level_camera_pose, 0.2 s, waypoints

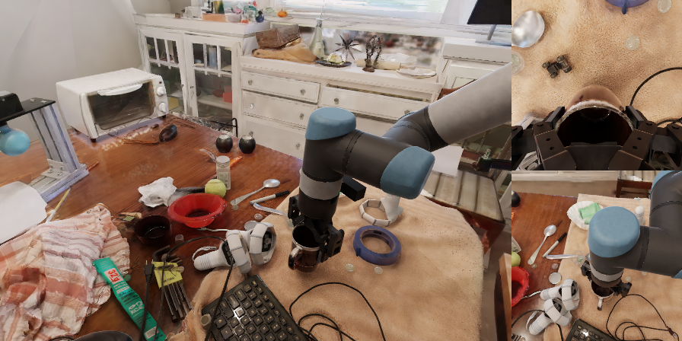R 127 473 434, 0 100 0, 53 0 -85, 69. Camera 552, 1 54 84, 100 -2 0
R532618358500600500553500415069

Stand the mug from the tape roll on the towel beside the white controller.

R532618358500600500553500415037
